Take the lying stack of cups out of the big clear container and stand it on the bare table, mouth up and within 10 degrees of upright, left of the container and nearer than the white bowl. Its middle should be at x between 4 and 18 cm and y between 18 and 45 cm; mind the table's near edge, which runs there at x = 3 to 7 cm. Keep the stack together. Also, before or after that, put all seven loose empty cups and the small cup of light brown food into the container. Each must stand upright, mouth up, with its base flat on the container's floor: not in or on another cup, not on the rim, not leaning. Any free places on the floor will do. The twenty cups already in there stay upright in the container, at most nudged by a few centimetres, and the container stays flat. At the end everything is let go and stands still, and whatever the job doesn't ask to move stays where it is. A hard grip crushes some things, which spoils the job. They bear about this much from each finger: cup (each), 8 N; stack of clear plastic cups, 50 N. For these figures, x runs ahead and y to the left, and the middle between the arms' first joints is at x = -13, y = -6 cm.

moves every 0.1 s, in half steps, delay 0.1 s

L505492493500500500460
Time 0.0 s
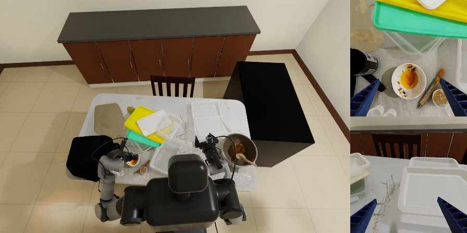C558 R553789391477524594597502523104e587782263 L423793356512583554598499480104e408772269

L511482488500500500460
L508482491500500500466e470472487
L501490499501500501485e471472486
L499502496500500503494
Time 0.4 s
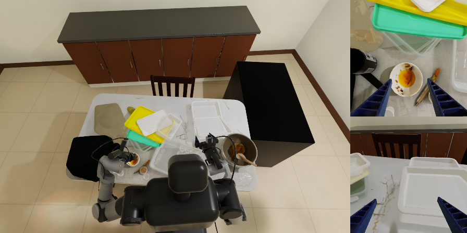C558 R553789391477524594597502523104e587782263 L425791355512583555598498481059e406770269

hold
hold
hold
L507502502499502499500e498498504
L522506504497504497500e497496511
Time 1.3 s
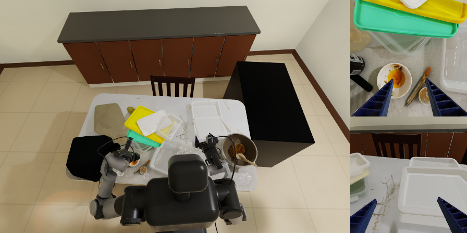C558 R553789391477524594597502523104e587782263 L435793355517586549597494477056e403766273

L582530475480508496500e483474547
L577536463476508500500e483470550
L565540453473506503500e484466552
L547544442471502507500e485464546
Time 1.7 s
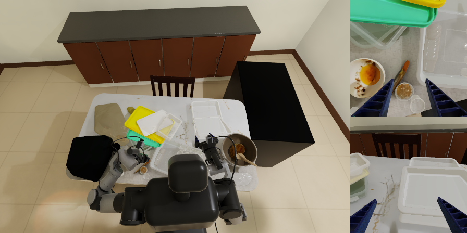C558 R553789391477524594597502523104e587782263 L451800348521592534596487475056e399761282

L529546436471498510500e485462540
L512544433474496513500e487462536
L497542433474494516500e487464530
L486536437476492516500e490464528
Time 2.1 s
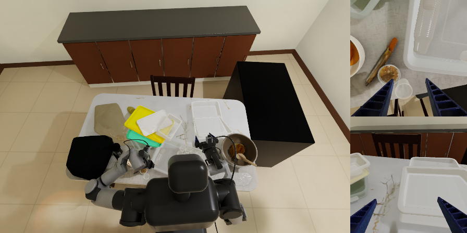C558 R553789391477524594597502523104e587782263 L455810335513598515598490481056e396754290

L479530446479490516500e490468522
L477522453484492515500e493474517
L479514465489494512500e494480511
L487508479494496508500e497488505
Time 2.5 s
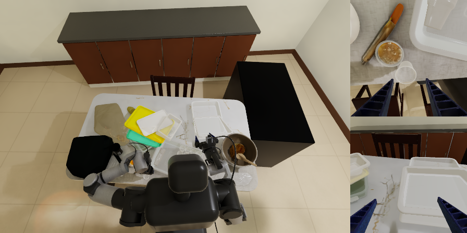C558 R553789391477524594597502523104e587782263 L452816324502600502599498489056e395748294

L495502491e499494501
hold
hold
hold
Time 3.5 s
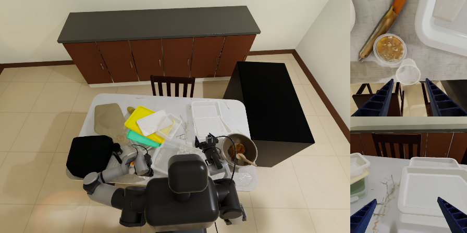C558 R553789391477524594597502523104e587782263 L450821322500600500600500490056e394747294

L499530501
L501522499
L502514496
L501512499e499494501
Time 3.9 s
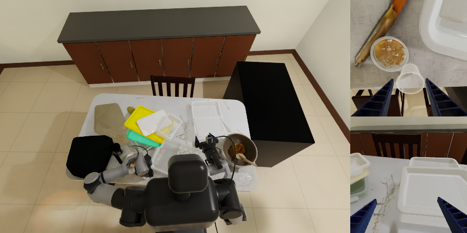C558 R553789391477524594597502523104e587782263 L450825322499600500600501490056e395747294

L501508499499500499495e497492503
L499502501500500500495
L500500503501500499495
L500500503501500499495
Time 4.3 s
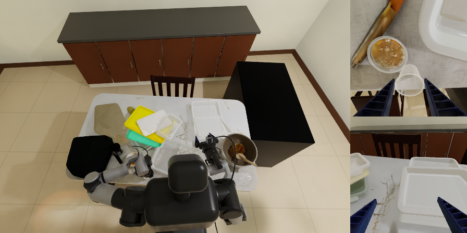C558 R553789391477524594597502523104e587782263 L450827322500600499600500490051e394747294

L500500500500500500495
L500500500500500500495
L501500501500500500495
L501500501500500500495
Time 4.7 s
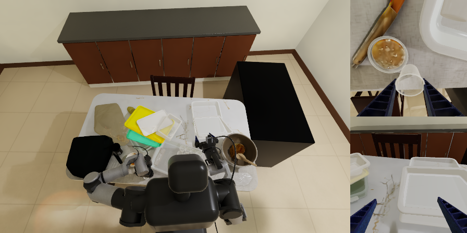C558 R553789391477524594597502523104e587782263 L450827322500600499600500490044e394747294

hold
hold
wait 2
L500488500
L500476500
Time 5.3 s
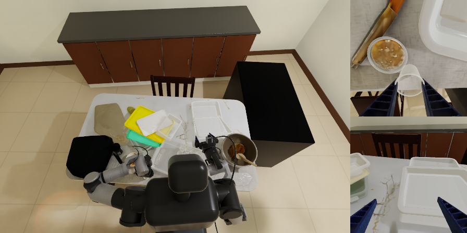C558 R553789391477524594597502523104e587782263 L450826322500600499600500490041e394746294

L499470501
L499470501
L499470501
L499470501
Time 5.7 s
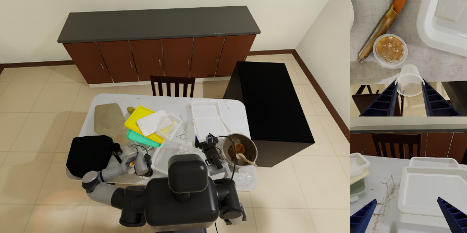C558 R553789391477524594597502523104e587782263 L450821322500600499600500490041e394744296

L499480501e494472511
L501480501e495470512
L501476499500504500500
L501472501
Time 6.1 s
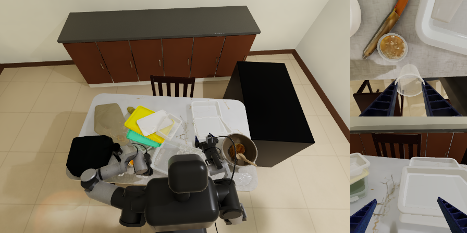C558 R553789391477524594597502523104e587782263 L450816322500600499599500490041e393739298

L500470503501504501500
L501470504501504501500
L503476503e497472511
L507480507500508500500e502474517
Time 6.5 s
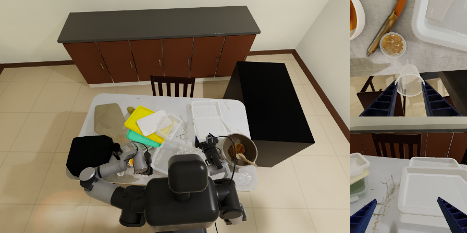C558 R553789391477524594597502523104e587782263 L451810323500600500599500487041e393736300

L509480510500514500500
L513480515500514500500
L515480514500512500500
L516480515500514500500
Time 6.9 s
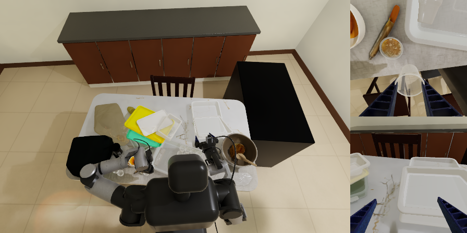C558 R553789391477524594597502523104e587782263 L453806325500600500598500479041e394733304

L509486510500510500500e507476520
L504494504e501476510
hold
hold
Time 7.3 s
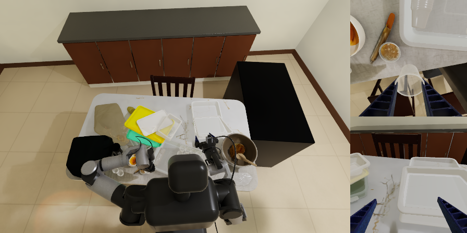C558 R553789391477524594597502523104e587782263 L455804327500600500596500473041e396731307

hold
L501502499e500500500
L508502503499504499500e503500506
L516504509497512497500e509502513
L526504514496518493500e515504519
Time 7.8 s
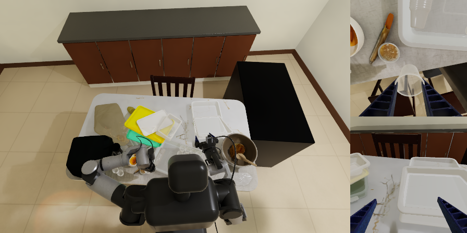C558 R553789391477524594597502523104e587782263 L456804327501600499596499471041e396731308

L533506519495522491500e518506527
L537508523495526491500e525506534
L544508525495532491500e533504540
L549506528495536491500e539500546
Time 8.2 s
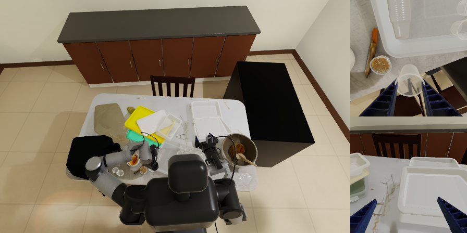C558 R553789391477524594597502523104e587782263 L463805331506600495588492454041e400731314

L553506533496538493500e544498549
L553506536496540493500e550494549
L555506537498544491500e551490548
L554506540499544493500e555486547
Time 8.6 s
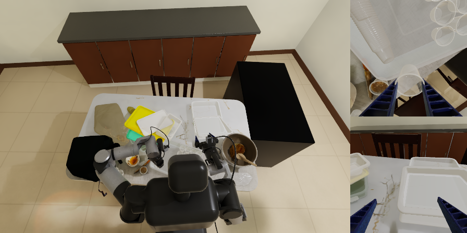C558 R553789391477524594597502523104e587782263 L474806337510599489570485430041e409731323

L554506540500544494500e561482547
L553504544502546496500e564478545
L550504547503546497500e567476539
L547502549506544497500e567472536
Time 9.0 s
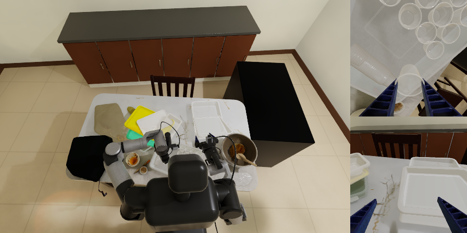C558 R553789391477524594597502523104e587782263 L486807345511598485541482410041e422727332

L543500551508542500500e566468529
L540498553510542502500e568468525
L537496553510540502500e566468519
L532494554511536503500e562468515
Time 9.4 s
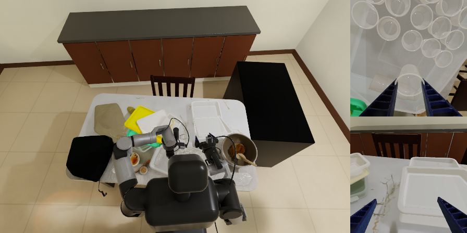C558 R553789391477524594597502523104e587782263 L495807355507599488509487401041e435721338

L528490553511534503500e558470510
L526488550511530503500e552472507
L521488548512526505500e547476504
L518490541510524505500e542480502
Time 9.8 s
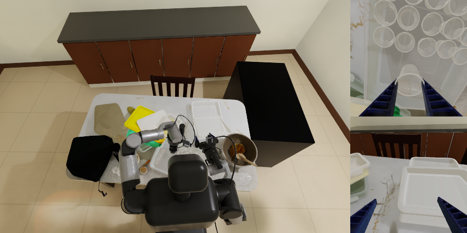C558 R553789391477524594597502523104e587782263 L501805365503600495485495401041e446715340

L515490532507518505500e533484500
L509492525505512503500e524488500
L506496513504508502500e513492499
L501498507e504496499
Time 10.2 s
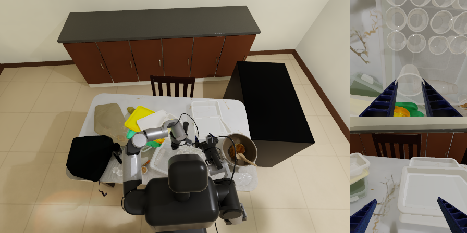C558 R553789391477524594597502523104e587782263 L504803371500600499474499404041e452712340

hold
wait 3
L499514499
L497526500
L496532498
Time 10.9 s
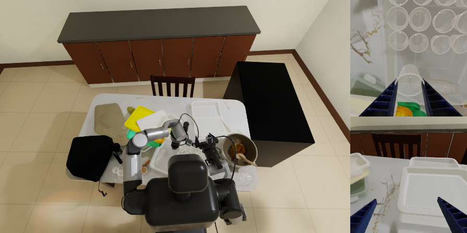C558 R553789391477524594597502523104e587782263 L504805372500600500472500404041e453712340

L496530498
L497530497
L499530499
L499532499
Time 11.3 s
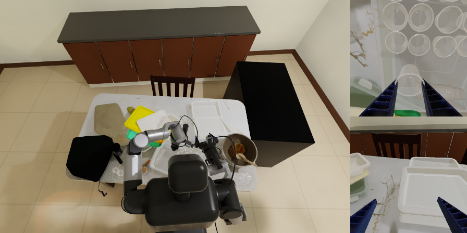C558 R553789391477524594597502523104e587782263 L503810372500600500472500404041e453716341

L499530499
L499530499
L499530499
L499532499
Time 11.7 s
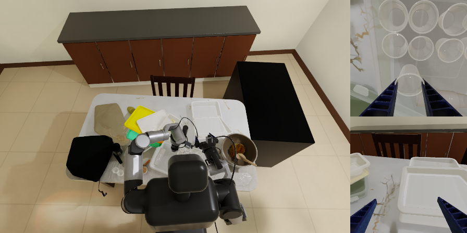C558 R553789391477524594597502523104e587782263 L503816372500600500472500404041e455719341

L499530499
L499530499
L499532499
L500522497
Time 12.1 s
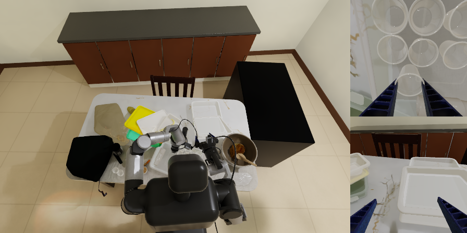C558 R553789391477524594597502523104e587782263 L503822372500600500472500404041e456722341

L500514497
L499512499
L499510499500500500507
L499506499500500500507
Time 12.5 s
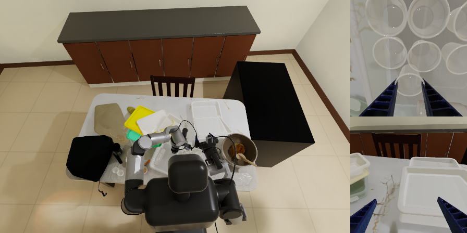C558 R553789391477524594597502523104e587782263 L503825372500600500473500404042e456724340

L500502497500500500505
hold
hold
hold
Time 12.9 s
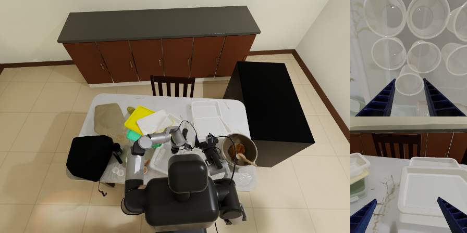C558 R553789391477524594597502523104e587782263 L503825372500600500472500404048e456724340

L500490500
L500478500
L501468501
L501466501
L503468500
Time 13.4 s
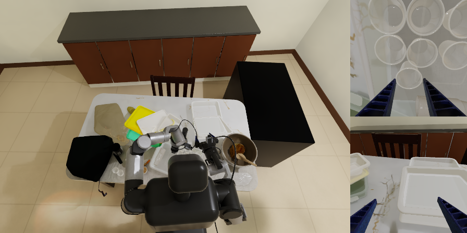C558 R553789391477524594597502523104e587782263 L503821372499600500472500404048e455722341

L503468500
L503478500
L502478496499498499508
L502474490499500499508
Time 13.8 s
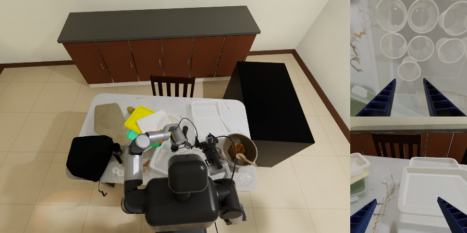C558 R553789391477524594597502523104e587782263 L503816371500600500473500404050e454719341

L503468489
L505470488
L503470489
L503470489
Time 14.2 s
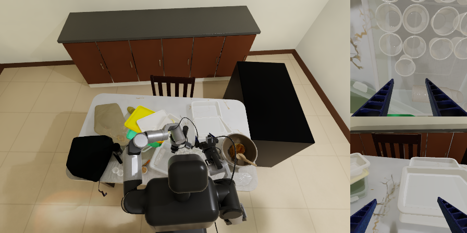C558 R553789391477524594597502523104e587782263 L503811369500600500472500404055e452715340

L503470489
L503478492
L502480487
L503480479
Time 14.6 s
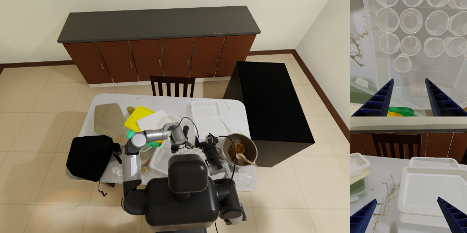C558 R553789391477524594597502523104e587782263 L503806367500600500473500404055e451712340

L504480475
L504480475
L503478476
L504478478
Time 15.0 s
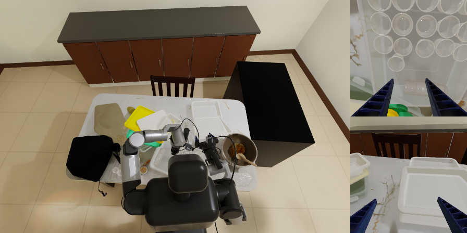C558 R553789391477524594597502523104e587782263 L504803362500600500473500404055e449709340

L504480478
L503480476
L502486485
L503492495
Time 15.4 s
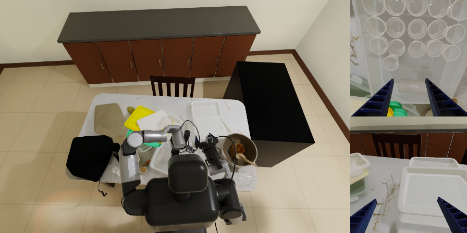C558 R553789391477524594597502523104e587782263 L504799358500600500473500404055e448706339

L501496499
hold
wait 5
L494500500499492499500e494504500
L479502503493474495500e470514500
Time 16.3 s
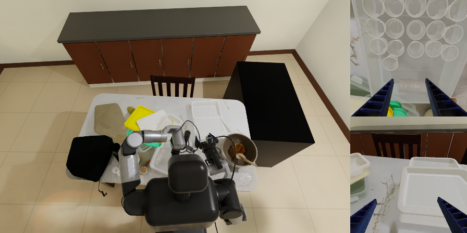C558 R553789391477524594597502523104e587782263 L504799358500600500473500404055e447706339

L454510506485452492500e441530497
L427516509479430489500e411544488
L399522504475412490500e388554474
L371528497469396493500e375558456
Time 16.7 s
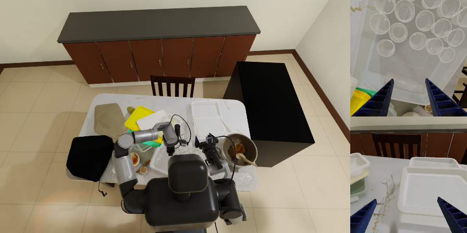C558 R553789391477524594597502523104e587782263 L493800359509599490514489402055e434712336

L345532486465386497500e369554435
L319534472464382505500e370546415
L303532451463380512500e382532399
L298526431462384518500e396514389
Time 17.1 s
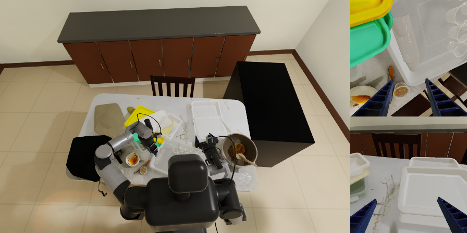C558 R553789391477524594597502523104e587782263 L459806355521595479581471450055e408721322

L302514417465392524500e416496388
L318502408467402527500e434482393
L342490408473416527500e454472407
L371482416477432526500e470468425
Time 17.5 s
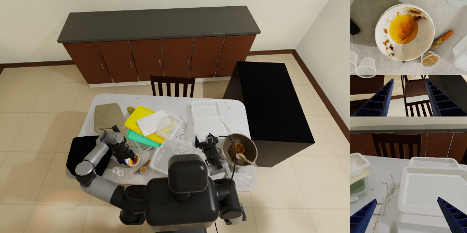C558 R553789391477524594597502523104e587782263 L419807339523594474595484528055e391720301

L406482434482450519500e483472448
L447490462489472512500e492482473
L480496483496490504500e496494490
L496500496
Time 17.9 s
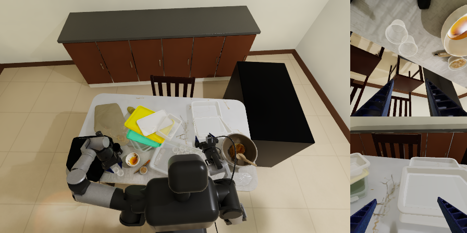C558 R553789391477524594597502523104e587782263 L402804328520593471583500556055e388715291

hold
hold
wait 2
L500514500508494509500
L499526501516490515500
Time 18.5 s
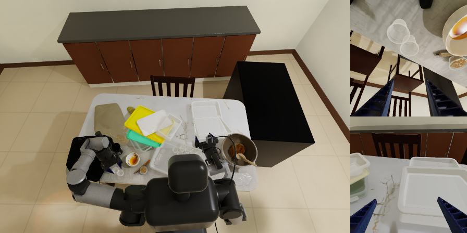C558 R553789391477524594597502523104e587782263 L402805328520594472582500557055e387714290

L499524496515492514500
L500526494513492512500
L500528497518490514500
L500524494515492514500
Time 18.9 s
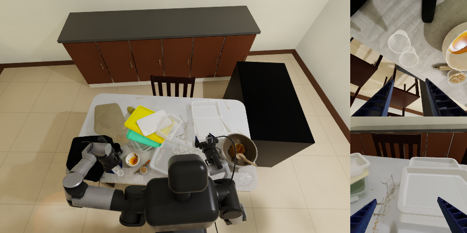C558 R553789391477524594597502523104e587782263 L401810329511598485577500564055e387709285

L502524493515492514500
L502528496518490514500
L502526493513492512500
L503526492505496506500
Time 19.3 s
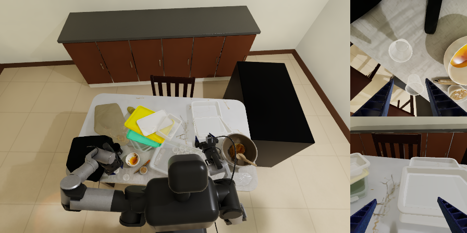C558 R553789391477524594597502523104e587782263 L401815329501600499572500569055e387706281

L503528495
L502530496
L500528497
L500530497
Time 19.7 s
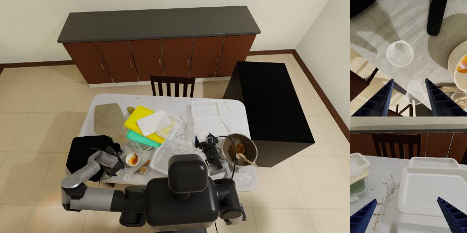C558 R553789391477524594597502523104e587782263 L401820329500600500572500570055e386708282

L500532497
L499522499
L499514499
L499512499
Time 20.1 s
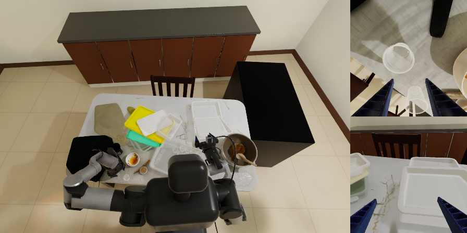C558 R553789391477524594597502523104e587782263 L401825329500600500572500570055e386711283

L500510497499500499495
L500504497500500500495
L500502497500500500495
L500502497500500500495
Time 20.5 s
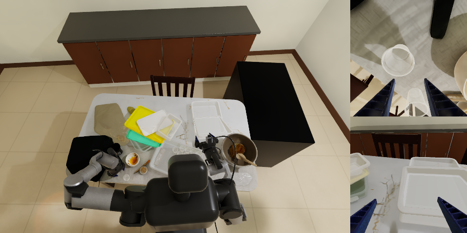C558 R553789391477524594597502523104e587782263 L401826329500600500572500570051e386712283

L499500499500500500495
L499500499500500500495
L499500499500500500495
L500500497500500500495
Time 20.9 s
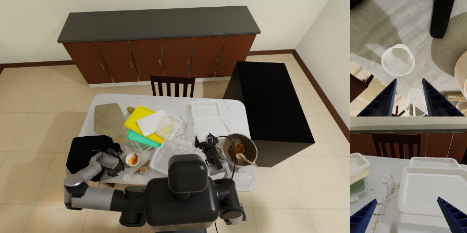C558 R553789391477524594597502523104e587782263 L401826328500600500572500570044e386712283

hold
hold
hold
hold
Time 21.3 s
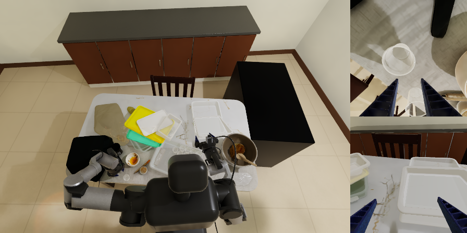C558 R553789391477524594597502523104e587782263 L401826328500600500572500570040e386712283

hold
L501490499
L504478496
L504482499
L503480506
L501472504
